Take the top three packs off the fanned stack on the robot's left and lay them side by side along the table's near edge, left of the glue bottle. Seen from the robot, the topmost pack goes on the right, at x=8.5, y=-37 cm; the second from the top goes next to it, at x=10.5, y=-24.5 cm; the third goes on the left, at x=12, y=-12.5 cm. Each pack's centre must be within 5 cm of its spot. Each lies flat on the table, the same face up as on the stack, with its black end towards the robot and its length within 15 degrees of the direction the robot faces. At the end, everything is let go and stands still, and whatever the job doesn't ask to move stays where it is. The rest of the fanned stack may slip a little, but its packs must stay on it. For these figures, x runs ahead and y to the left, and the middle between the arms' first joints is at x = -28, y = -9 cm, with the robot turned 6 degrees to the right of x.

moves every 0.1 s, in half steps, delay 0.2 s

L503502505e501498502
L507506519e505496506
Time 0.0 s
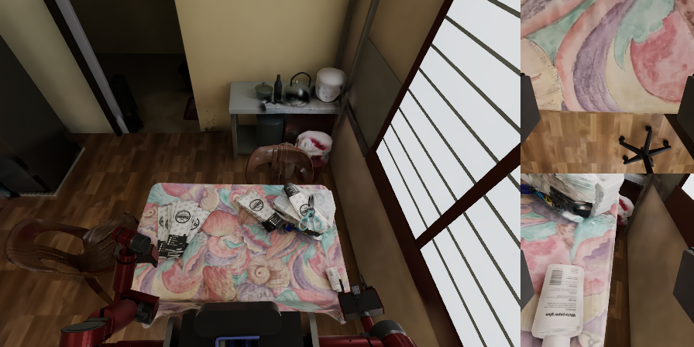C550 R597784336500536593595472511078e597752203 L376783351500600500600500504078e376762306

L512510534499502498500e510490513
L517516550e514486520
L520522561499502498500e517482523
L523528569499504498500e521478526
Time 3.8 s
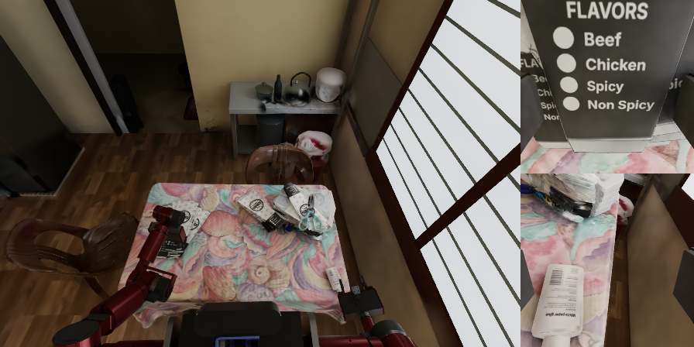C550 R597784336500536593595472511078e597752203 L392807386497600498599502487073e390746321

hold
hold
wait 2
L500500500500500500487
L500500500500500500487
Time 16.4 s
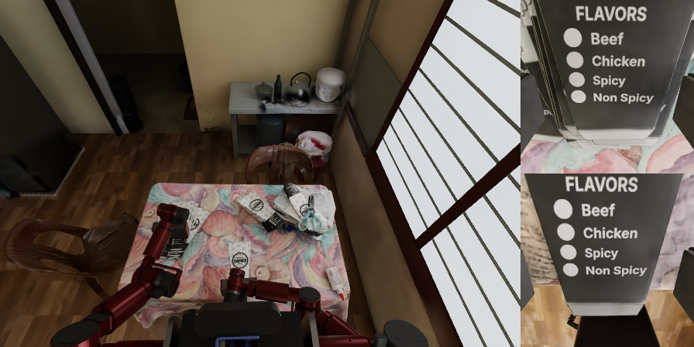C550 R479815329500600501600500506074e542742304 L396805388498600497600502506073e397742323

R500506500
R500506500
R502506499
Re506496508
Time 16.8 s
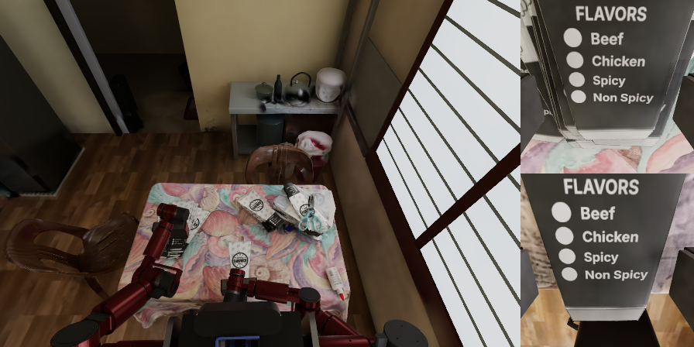C550 R479816329500600501600500506073e542742305 L396805388498600497600502506073e397742323

R500504500e504496509
R503504505
R500504500
R500504500
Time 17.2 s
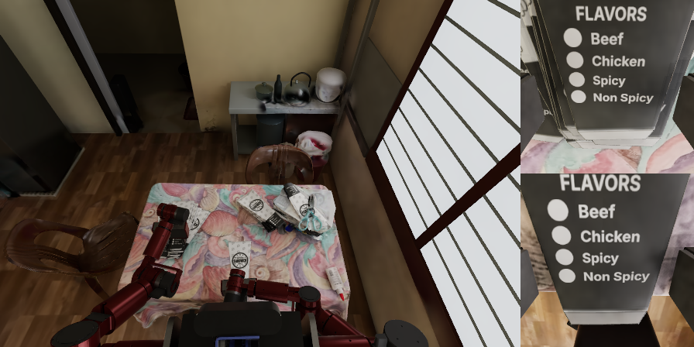C550 R479817329500600501600500506073e542741305 L396805388498600497600502506073e397742323

R500504500
R500504500
hold
hold
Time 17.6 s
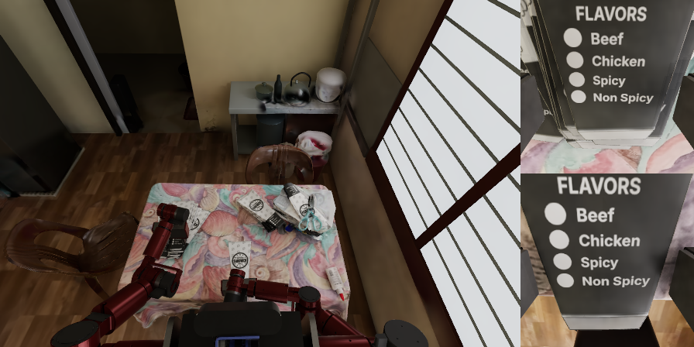C550 R479817329500600501600500506073e542741305 L396805388498600497600502506073e397742323

hold
hold
R499500498500498500487
R500500500500498500487
hold
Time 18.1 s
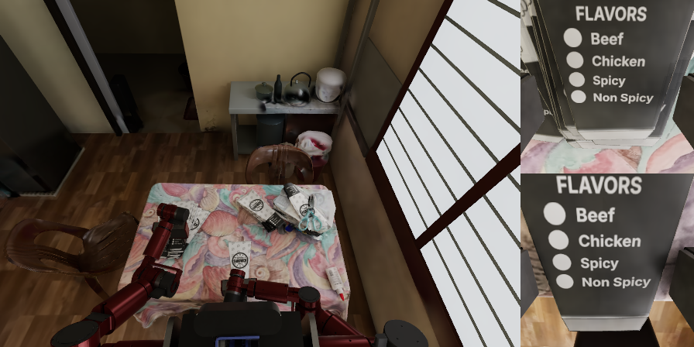C550 R479818329500600501600500507065e542742305 L396805388498600497600502506073e397742323

hold
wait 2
R500492500500500500507
R500482500
R521468501
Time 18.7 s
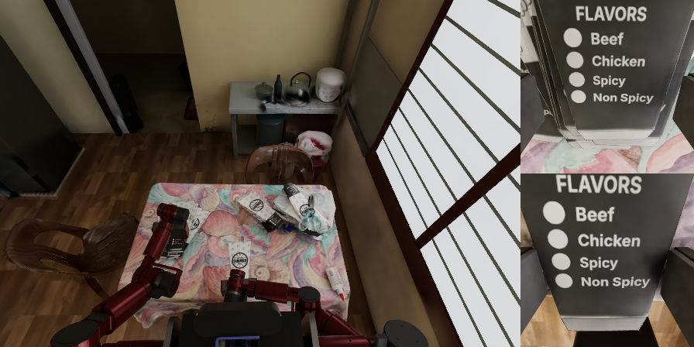C550 R479817329500600501600500507063e543742306 L396805388498600497600502506073e397742323

R540460501
R548460504
R553458504
R557458504
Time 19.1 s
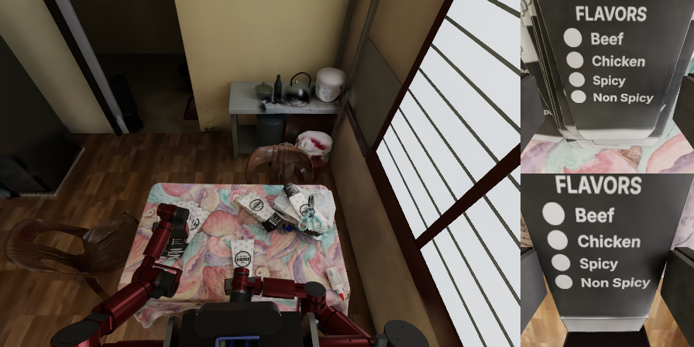C550 R487808329500600501600500507063e552744312 L396805388498600497600502506073e397742323

R558458506
R533478504
R508496503
hold
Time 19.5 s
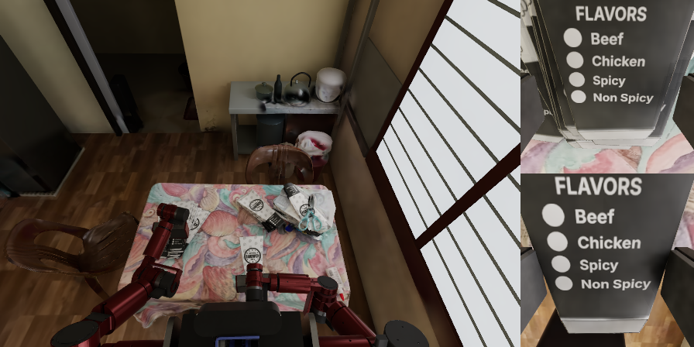C550 R496801329500600501600500507064e559746315 L396805388498600497600502506073e397742323

hold
R503500501499500503500e505506497
R512504503500496504500e515522491
R525510506499492507500e527542477
R540516510498492510500e538560463
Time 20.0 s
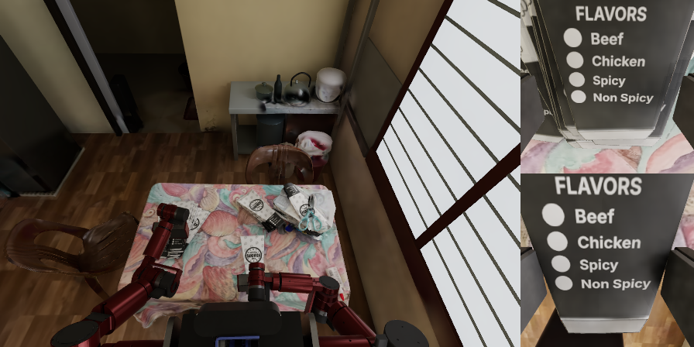C550 R497802330498600502600501509064e562749314 L396805388498600497600502506073e397742323

R561526513498496510500e548570451
R586534513499500507500e554574437
R609540511501504502500e557574425
R626544505501508497500e557566418
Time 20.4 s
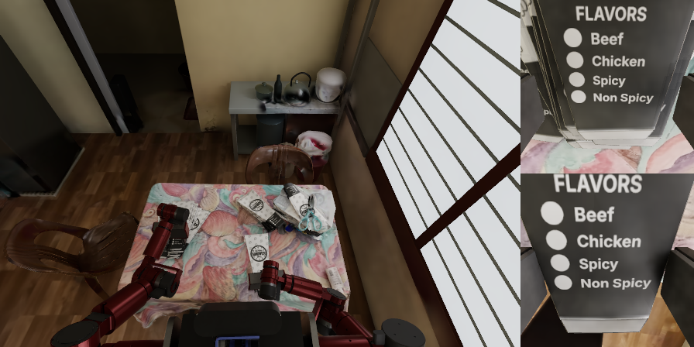C550 R510806334492600502599507514063e571761305 L396805388498600497600502506073e397742323

R635546496499510494500e555554419
R626542487497510493500e546542428
R607532483498508490500e534528440
R564518486498506492500e521516464
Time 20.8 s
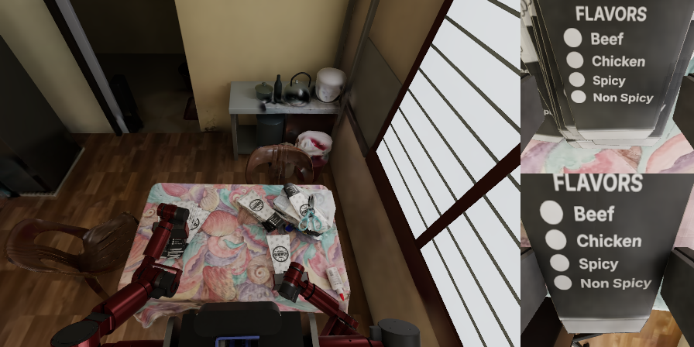C550 R537814334496600503600503508063e580772291 L396805388498600497600502506073e397742323

R525508493e508506485
R508502498
hold
hold
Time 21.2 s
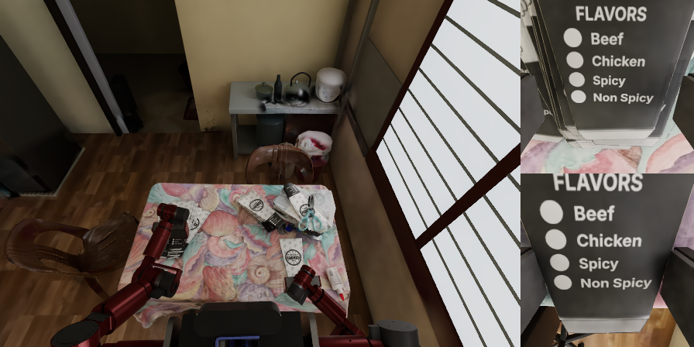C550 R545817332500600503600500506063e584775285 L396805388498600497600502506073e397742323

hold
R502492499500500500514
R500482500500500500509
R472462502
R448446502
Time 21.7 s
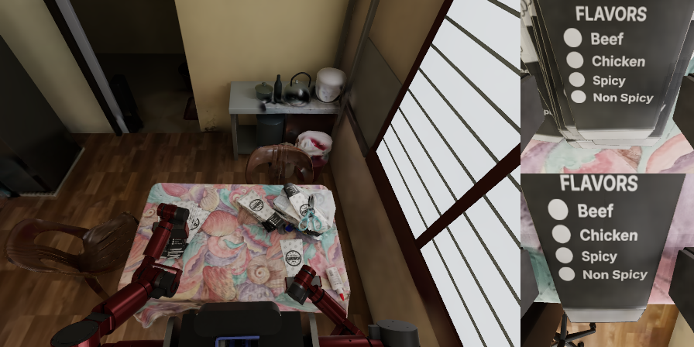C550 R544814332501600502600499505073e580774286 L396805388498600497600502506073e397742323

R434440505
R427438505
R455464503
R486488502
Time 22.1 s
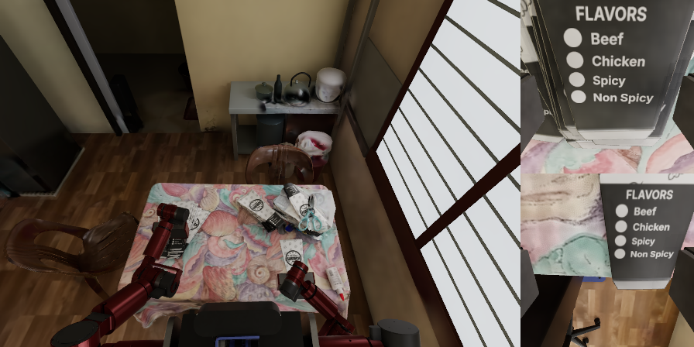C550 R533803332501600502600499505073e574771290 L396805388498600497600502506073e397742323

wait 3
L502502499
L502504499
L502506499
L502506499
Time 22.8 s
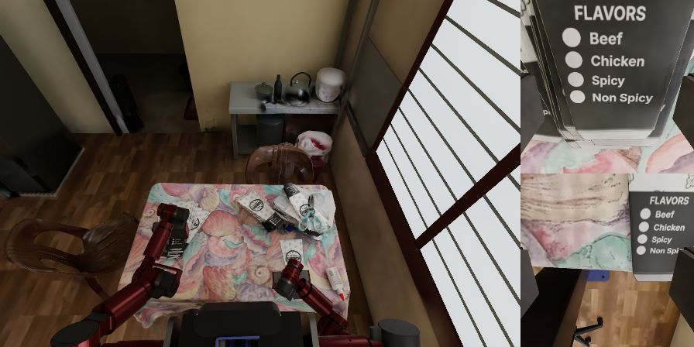C550 R531802333500600503600500506073e570769292 L396805388498600497600502506073e397742323

L500506500
L500504500
L502502499
L500504500
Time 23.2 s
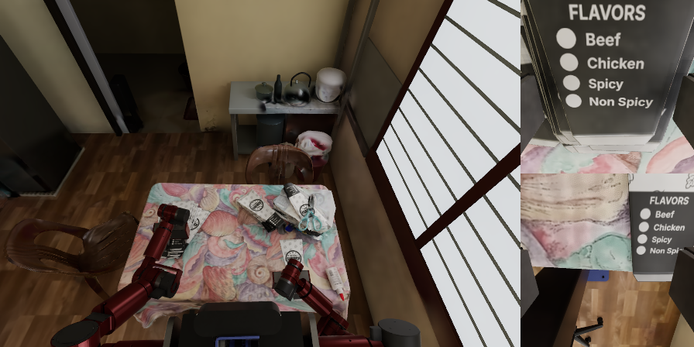C550 R531802333500600503600500506073e570769292 L397807388498600497600502506073e397742322

L500506500
L499506498
L499504498
L500504500
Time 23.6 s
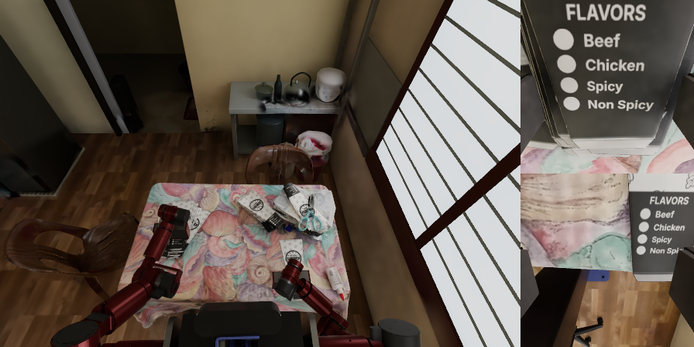C550 R531802333500600503600500506073e570769292 L397807388498600497600502506073e397742322

hold
hold
hold
hold
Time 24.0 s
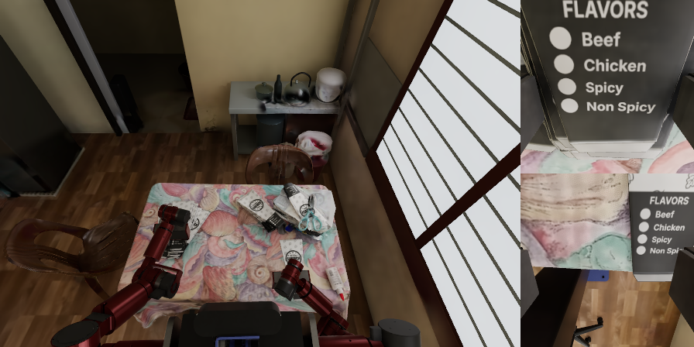C550 R531802333500600503600500506073e570769292 L397808388498600497600502506073e397743322

hold
L500500500500498500487
L500500500500498500487
L500500500500500500495
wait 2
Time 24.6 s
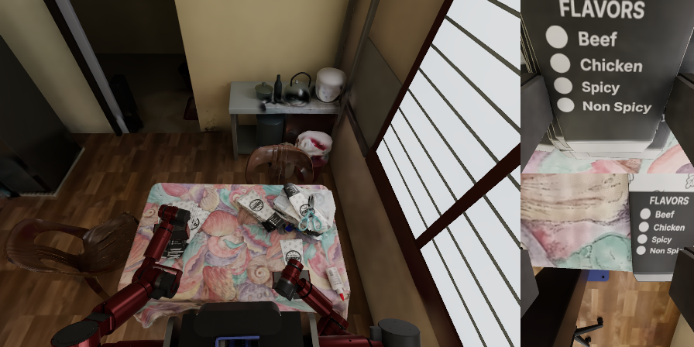C550 R531802333500600503600500506073e570769292 L397808388498600497600502507064e397743322

hold
L500492500500500500507
L500482500
L527458496
L556438492
L573430490
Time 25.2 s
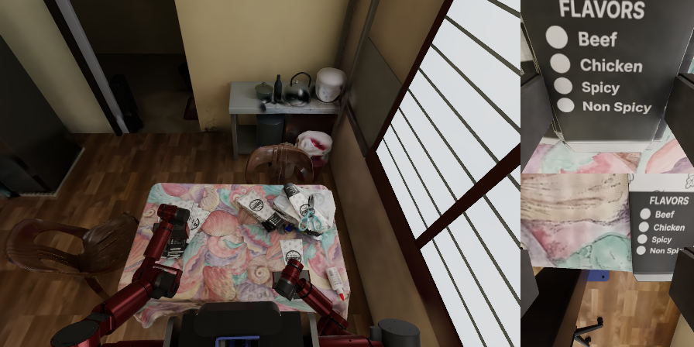C550 R531802333500600503600500505073e570769292 L398803387498600497600503507064e399742322

L575428489
L578428488
L583430488
L550460494
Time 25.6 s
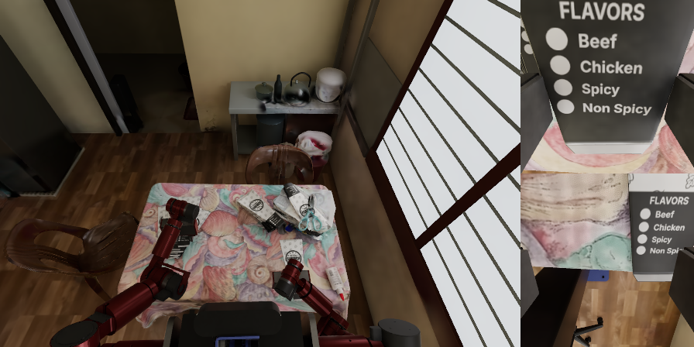C550 R531802333500600503600500505073e570769292 L414788384498600497600503507064e407738322

L515490499
hold
hold
hold
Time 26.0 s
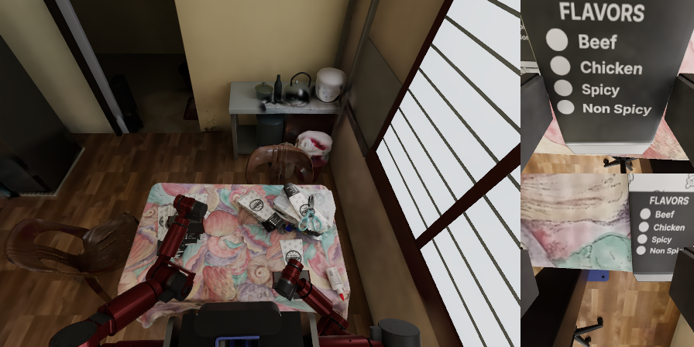C550 R531802333500600503600500505073e570769292 L420783383498600497600502507064e412735322

hold
L502502499e500502500
L510510498502498504500e501508497
L522520494503498505500e503516492
L534530488503498507500e505524487
L546538481505498506500e507532481
L560546472505498506500e507538477
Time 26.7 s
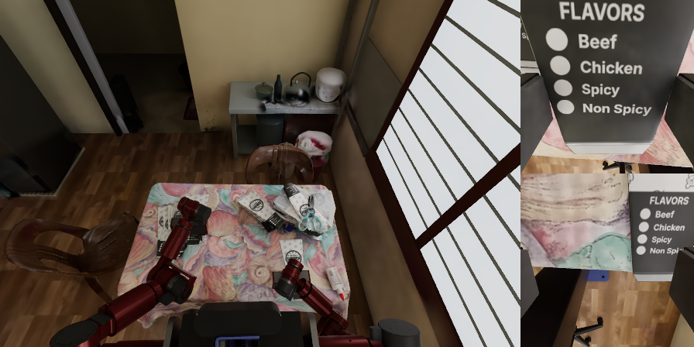C550 R531802333500600503600500505073e570769292 L424787382494600499599506509064e413738321

L572552460504498505500e510540473
L582556448504500505500e512542468
L591560435505502502500e513542465
L599560418e513544461
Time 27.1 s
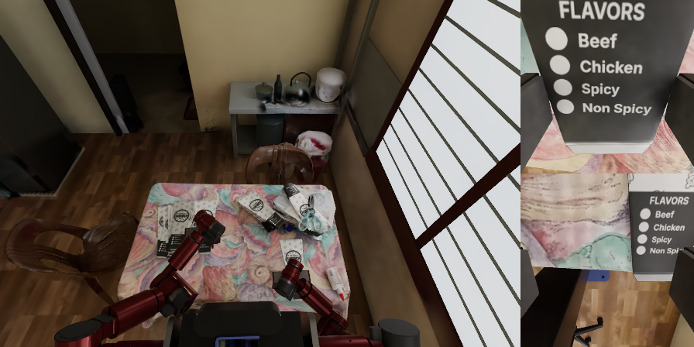C550 R531802333500600503600500505073e570769292 L439797375490599504599509512064e415746315

L601560404500504496500e516540459
L597552400499504494500e515538457
L591548393497504493500e516532459
L585542389497504493500e515528462
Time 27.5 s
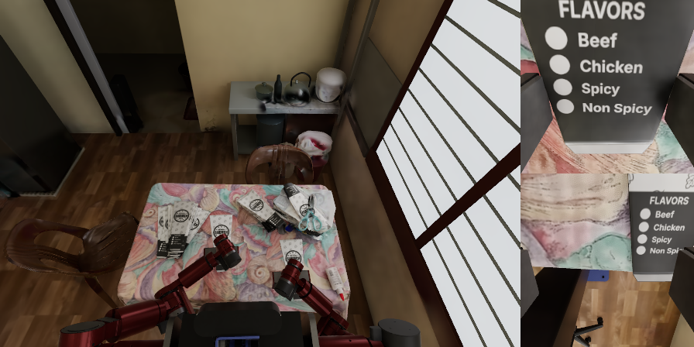C550 R531802333500600503600500505073e570769292 L461809356493600506599506510064e418754308

L573532395495504494500e513524465
L556524412495504494500e511518471
L543516431497504495500e507514477
L523510459e505508487
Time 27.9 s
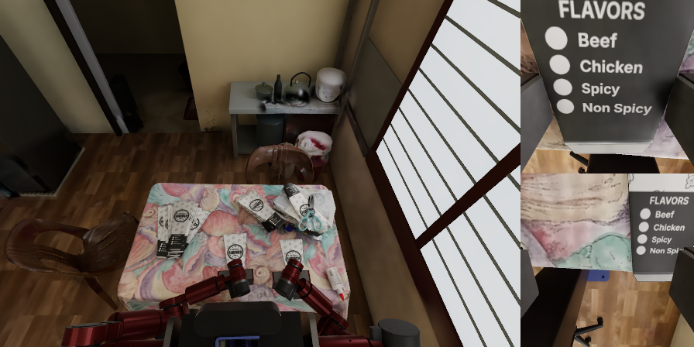C550 R531802333500600503600500505073e570769292 L478816333499600503600501508064e420759300

L508504485e502502495
hold
hold
hold
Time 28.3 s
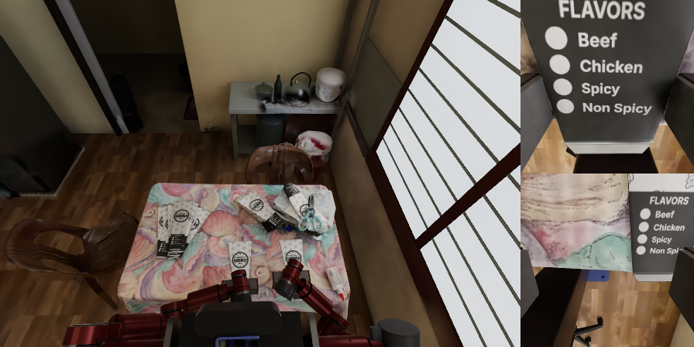C550 R531802333500600503600500505073e570769292 L480817330499600503600500507064e421761298

hold
L500492500499500498514
L500482500499500498509
L471458505e502508486
L445436510e493514486
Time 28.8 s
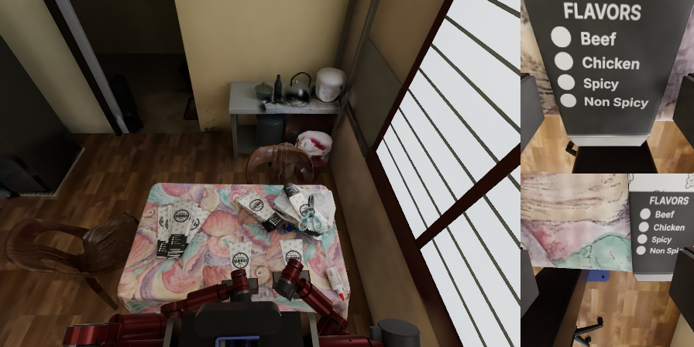C550 R531802333500600503600500505073e570769292 L479815329500600502600500507074e421761298

L440434508
L433432513
L428434516
L424434516
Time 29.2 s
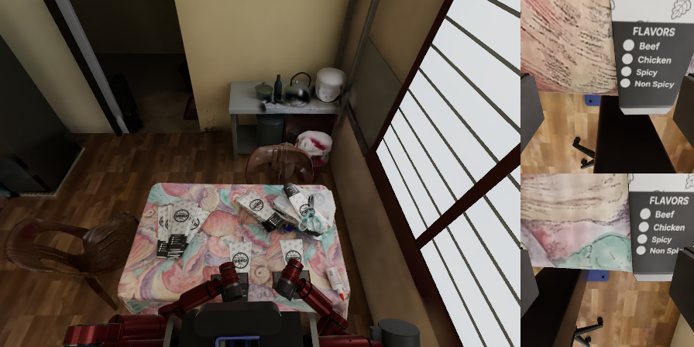C550 R531802333500600503600500505073e570769292 L466801332500600502600500507073e418763298

L456462510e495500504
L492492506e507500497
hold
hold
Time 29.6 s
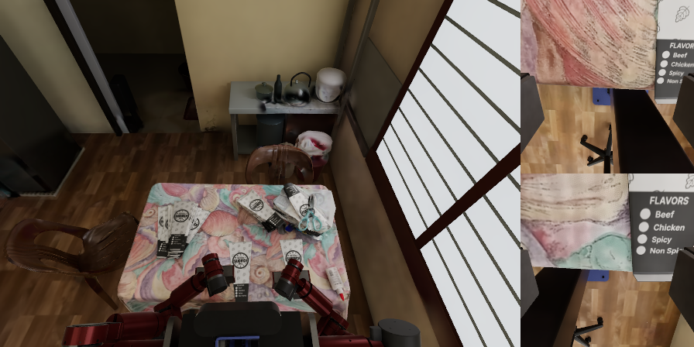C550 R531802333500600503600500505073e570769292 L456792334500600502600500507073e415763300

hold
L496502506499500503500e499498503
L484508527500500504500e494494511
L466516555501498506500e485492520
L447522580502496508500e478486528
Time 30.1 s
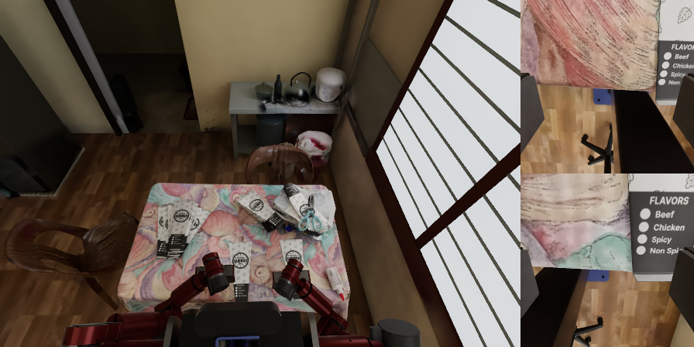C550 R531802333500600503600500505073e570769292 L454794338498600502600502507073e414762302

L429526597500498509500e472482535
L410526606498498510500e470476540
L393524612499496507500e467470542
L384520610498496505500e463466544
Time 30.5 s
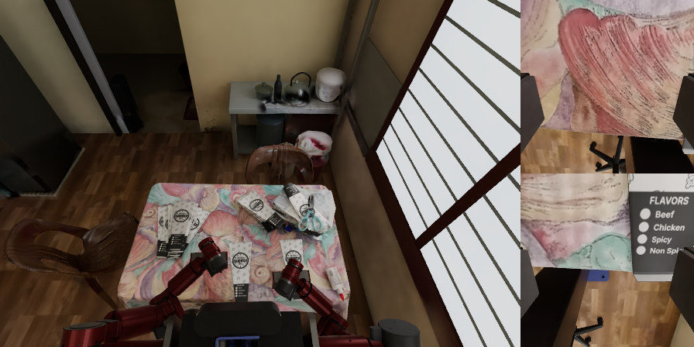C550 R531802333500600503600500505073e570769292 L441799356493600501599507507073e409758307

L380516598497498504500e465462543
L382512584496500502500e468462539
L388510568496502497500e469460537
L402508555497502493500e471462531
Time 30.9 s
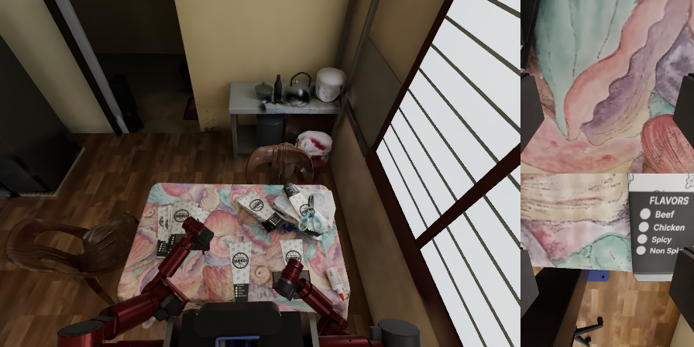C550 R531802333500600503600500505073e570769292 L416803377491600499599509507073e402751316

L418508543497502493500e475464527
L439504531499504494500e481470520
L458504519499502494500e486480513
L478502510e493486508
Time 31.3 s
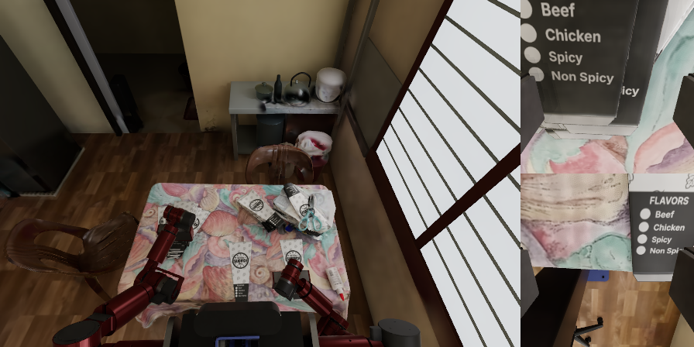C550 R531802333500600503600500505073e570769292 L398806387496600498600504504073e398744321

L491498504e497496504
hold
hold
hold
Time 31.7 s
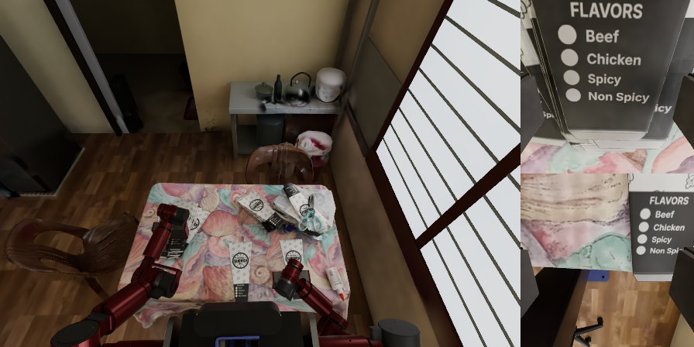C550 R531802333500600503600500505073e569769292 L396806388497600497600503504073e396742323

hold
R487502500499498503500e497498504
R453506500499492503500e486490513
R416508495499486503500e471478523
R386512487497482504500e459466530
R371518479496482502500e449456537
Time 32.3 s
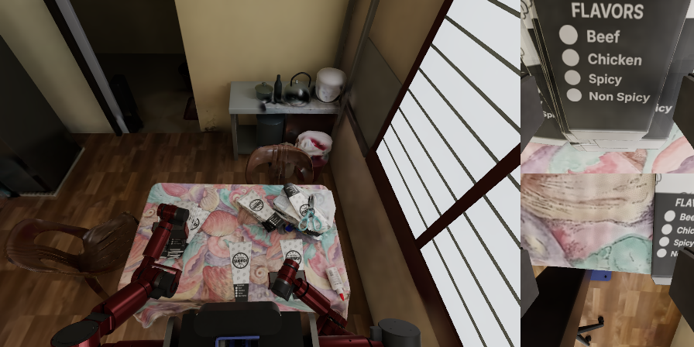C550 R518804332497600501599503513073e565765296 L396806388497600497600503504073e396742323

R378524475497488499500e444448535
R390528477496494497500e440442532
R408528483499502494500e439440526
R425526495502508495500e443440520
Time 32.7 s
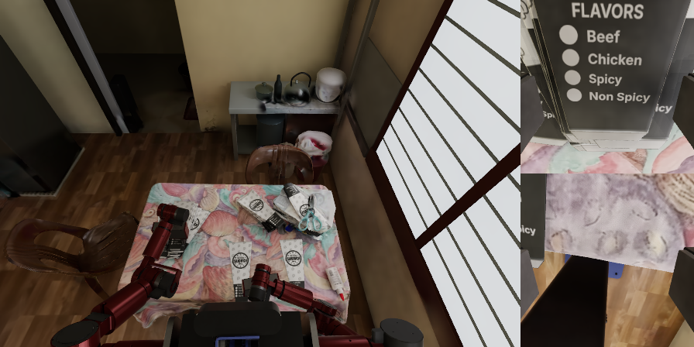C550 R494809326497600497598504520073e555757301 L396806388497600497600503504073e396742323

R444522508505512496500e452446511
R460516519507516497500e459452506
R473508523508514498500e470464503
R484504518506510499500e482478500
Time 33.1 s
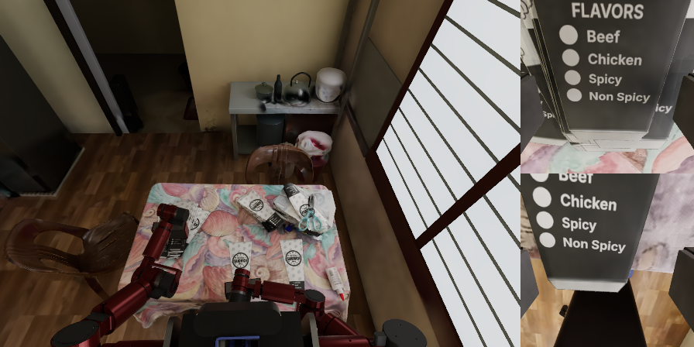C550 R481814327499600499599501510073e545746304 L396806388497600497600503504073e396742323

R494500507e493492499
hold
hold
hold
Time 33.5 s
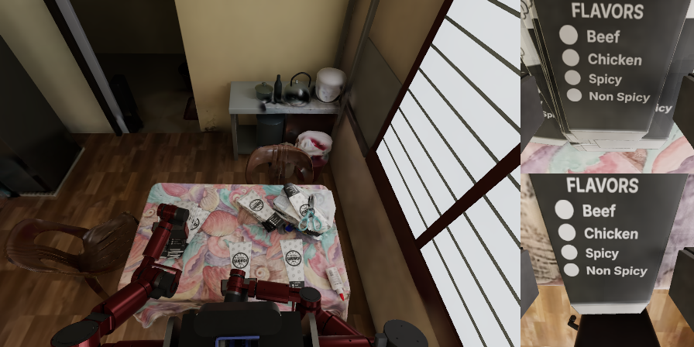C550 R479815329500600502600500506073e542742305 L396806388497600497600503504073e396742323

hold
R500502500
R500504500
R500506500
R502506499
R502506499
R501506502
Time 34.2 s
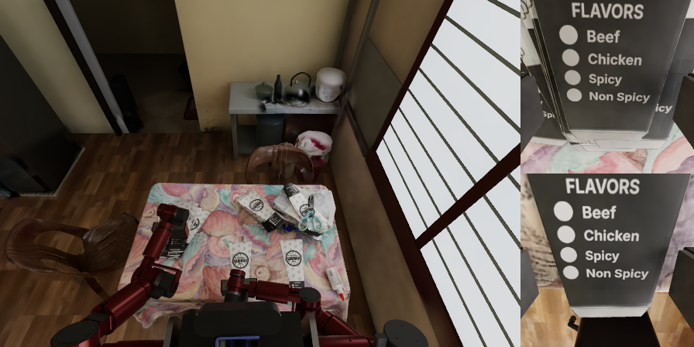C550 R479816329500600502600500506073e542743304 L396806388497600497600503504073e396742323

R500504500498498501500
R500504500e502492508
R501504502e502492508
R503504505
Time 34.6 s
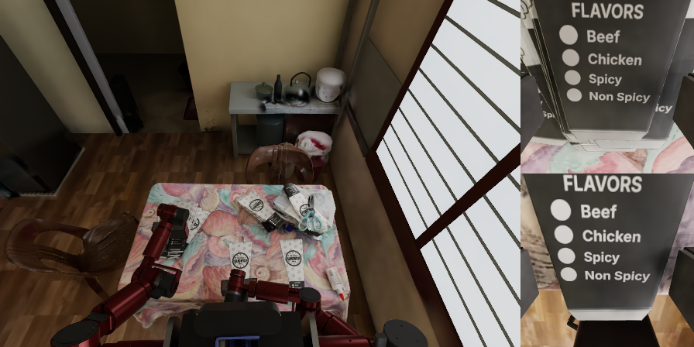C550 R479817328499600501600501507073e542743305 L396806388497600497600503504073e396742323

R500504500
R502504499
R502504499
hold
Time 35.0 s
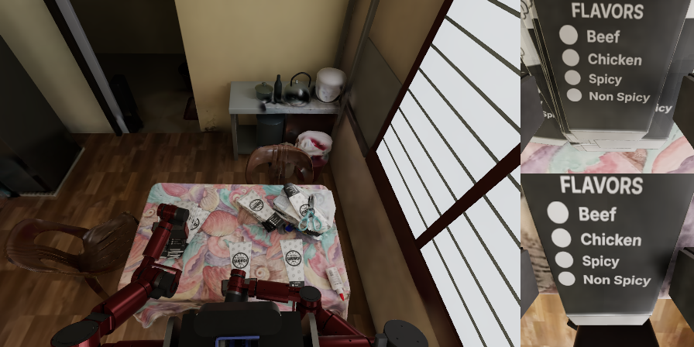C550 R479817329499600501600501507073e543742305 L396806388497600497600503504073e396742323

hold
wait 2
R500500500500500500487
R500500500500500500487
hold
